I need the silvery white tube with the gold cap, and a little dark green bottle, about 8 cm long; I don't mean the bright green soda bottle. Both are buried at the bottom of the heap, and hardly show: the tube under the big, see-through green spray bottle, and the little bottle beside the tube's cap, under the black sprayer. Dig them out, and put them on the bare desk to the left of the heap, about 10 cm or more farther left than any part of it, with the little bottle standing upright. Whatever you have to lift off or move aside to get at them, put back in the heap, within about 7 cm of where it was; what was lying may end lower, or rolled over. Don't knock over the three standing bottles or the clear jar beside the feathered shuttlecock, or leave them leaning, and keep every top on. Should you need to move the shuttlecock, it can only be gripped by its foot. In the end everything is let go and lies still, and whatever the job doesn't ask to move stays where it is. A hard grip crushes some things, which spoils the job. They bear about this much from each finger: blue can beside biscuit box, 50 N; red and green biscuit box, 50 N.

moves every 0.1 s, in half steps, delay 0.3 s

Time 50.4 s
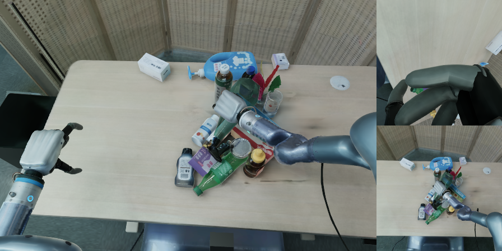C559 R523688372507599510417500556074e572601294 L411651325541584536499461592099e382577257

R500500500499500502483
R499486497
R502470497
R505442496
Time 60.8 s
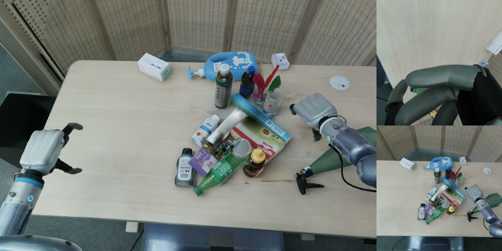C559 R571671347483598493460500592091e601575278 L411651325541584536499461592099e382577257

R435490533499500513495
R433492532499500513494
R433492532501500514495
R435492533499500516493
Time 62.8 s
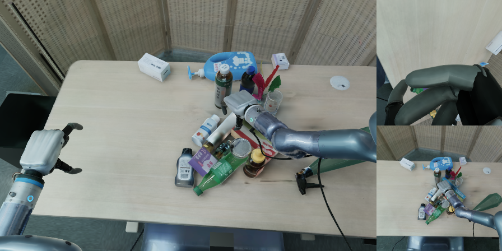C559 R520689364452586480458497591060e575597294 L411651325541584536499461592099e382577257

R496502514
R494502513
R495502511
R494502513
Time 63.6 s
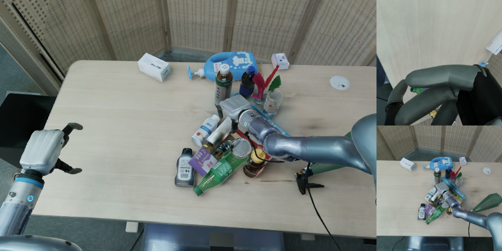C559 R517694365452586481458497591060e571603294 L411651325541584536499461592099e382577257

R502488513
R502488513
R502488513
R504492509
R503496507
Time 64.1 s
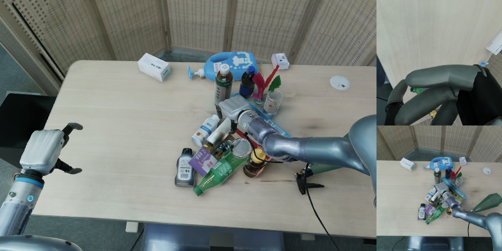C559 R517694365452586481458497591060e571604294 L411651325541584536499461592099e382577257

R502498504
hold
hold
hold
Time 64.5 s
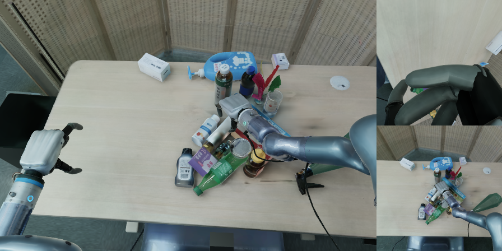C559 R517693366452586482459496591060e571604293 L411651325541584536499461592099e382577257

R500510500 L511502509496500500500
R500520500 L522502518493500500500
R498536496499500502500 L543500533489502498494
R496544495 L554502543486504496494
R499544494 L560502547485504498494
R496538495 L560502547485504498500
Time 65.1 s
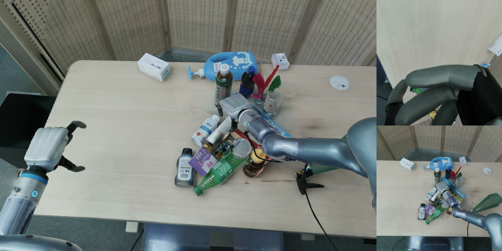C559 R517697367451586483460495591060e570607292 L415652328541586531498466594098e383575261

R498530496 L563502546484504495494
R497526493 L560502547485504498500
R498516496498500499473 L562502545485504498495
R498506496498500499473 L563500546485504498500
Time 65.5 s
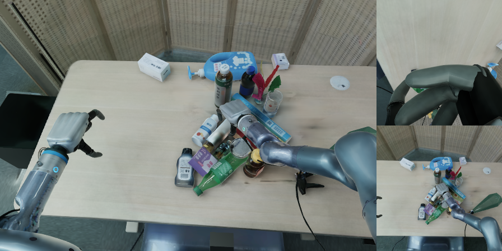C559 R517704367451586483460495591060e567613290 L426654337543588521500477597088e386572270

R498502496500500500481 L562502545485504498494
R498502496500500500481 L563500543485504498500
R499502497500500500481 L560504540487504499495
R497502498 L559504538489504498500
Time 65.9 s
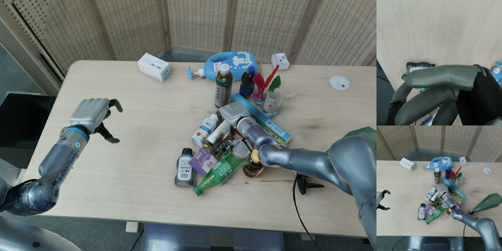C559 R517705367451586483460495591054e565615289 L436655345544589511501487599081e391569279

R497490498 L558508531492502498500
R498480499 L559510527494502499500
R501454503 L558512520
R502434504e524434529 L558512517497502498500
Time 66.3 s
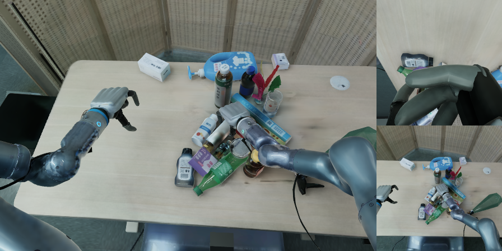C559 R517705366452586483459496591054e566613290 L448656354545590501502498600074e399567290

R493426503499506502490e512426533 L554516512
R489428503500510500490 L552514511
R490452501502508501490 L535510505
R485460498500514500490 L536510506
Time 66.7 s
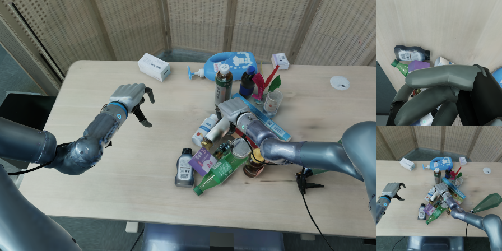C559 R516696365451586482460496591054e569606293 L458659357545589499503500600074e404570297

R477454495500520500490 L542514507
R458452495502528501490 L548514506
R460464496500532500490 L537512504
R468482492499520502490 L521506504
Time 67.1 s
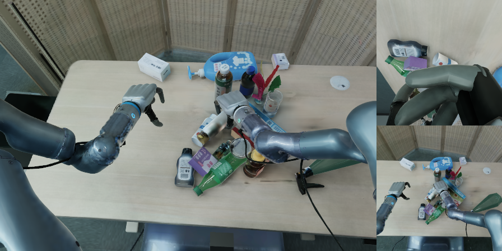C559 R513686365450586486468496595054e567597297 L465662358545589498503500600074e409574301

R475488491499516502490 L510500504
R477486495500518500490 L502498504
R471486494500518500490
R479490496500514500490
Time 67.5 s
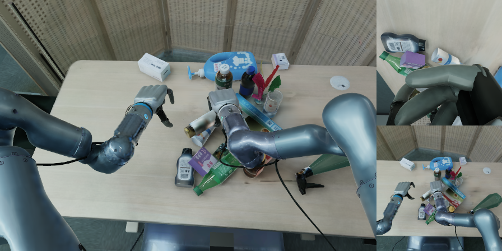C559 R506679363448586496486496599054e555594299 L471664359545589498503501600074e414577305

R488494497500510500490
R491494499501508498490
R489494498501508498490
R487492499500508500490
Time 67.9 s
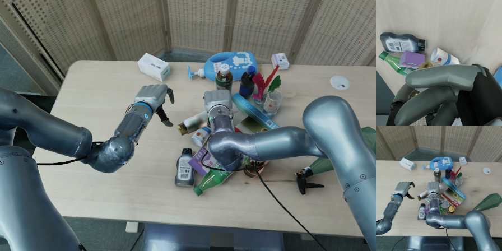C559 R501677362448585501495496600054e548594299 L471664359545589498503500600074e414577305

R487492499500510500490
R487492499502510501490
R492496498
hold
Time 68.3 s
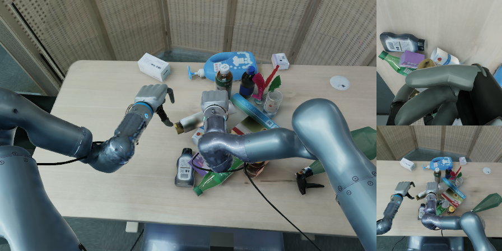C559 R499676362449586505502496600054e544595299 L471664359545589498503500600074e414577305

hold
hold
hold
L508504498
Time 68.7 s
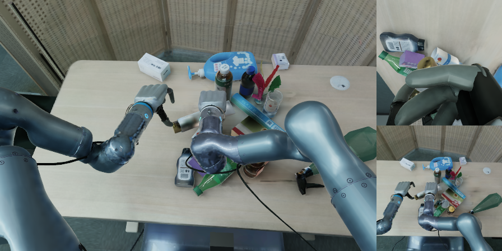C559 R498676362448585506504496600054e541595298 L471664359545589498503500600074e415578305

L517508499
L533514497
L543520496
L545522495
L543522496
L524514499
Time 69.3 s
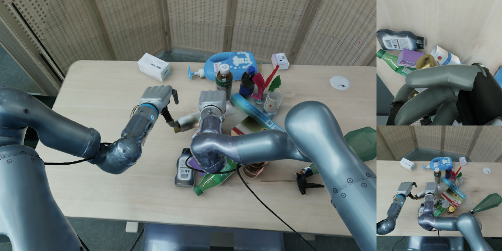C559 R498676362448585506504496600054e541595298 L477666358545589499503500600074e418581307

L517516499
L512520500
L511518497
L508516498
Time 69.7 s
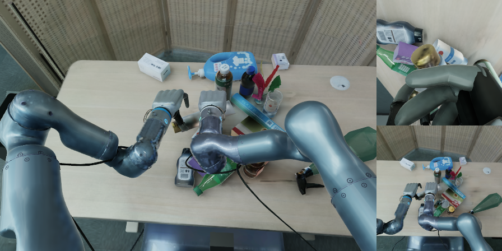C559 R498676362448585506504496600054e541595298 L483670358546589498503500600074e423586309

L507516500
L506516499
L504514500
L506512499
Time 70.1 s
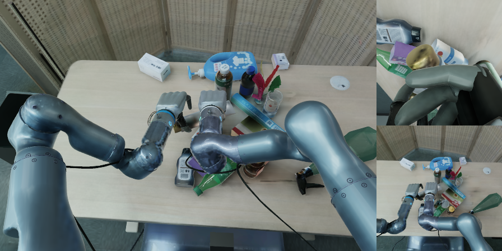C559 R498676362448585506504496600054e541595298 L485673358546589498503500600074e426589309

L507514497
L506514499
L501508498502500501460
L498502499502500501460
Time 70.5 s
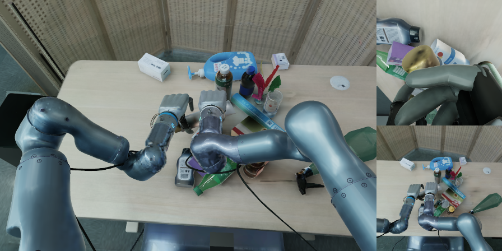C559 R498676362448585506504496600054e541595298 L487676358546589498503500600074e427592309

L498500499500500500487
L498500499500500500488
L498500499500500500488
hold
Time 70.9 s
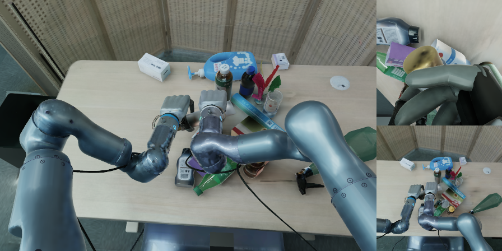C559 R498676362448585506505495600053e541595298 L487677358545589499503500600048e428593309

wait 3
R500502500498500499524
R500500500498500499524
R500500500500500500514
R498500499500500500506
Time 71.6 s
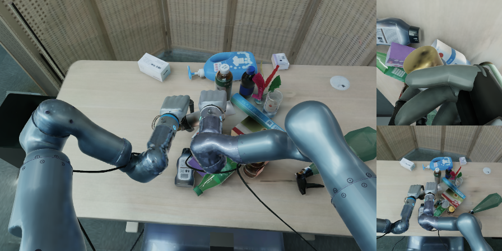C559 R498676362449586506504496600053e541595298 L487677358545589499503500600047e428593309

hold
hold
hold
R506490499
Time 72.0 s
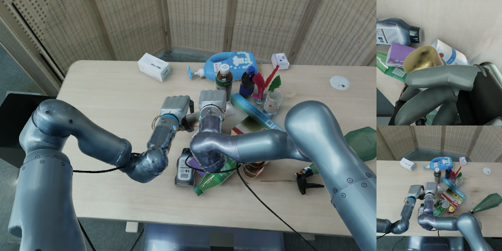C559 R498676362449586506505496600065e542594299 L487677358545589499503500600047e428593309

R513480498
R528464501
R537454497
R547454496
R554460493
R560468490 L486502503
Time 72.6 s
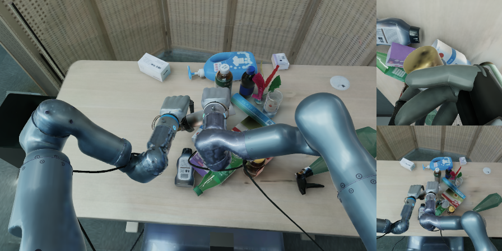C559 R501670361449586505504496600065e546591300 L487677358545589499503500600047e428593309

R563470489501500498500 L472502507500496500490
R566476489501498494505 L449506511499490502490
R566480489501496491505 L436506512499488502490
R568490485500494488508 L429508513499488502490
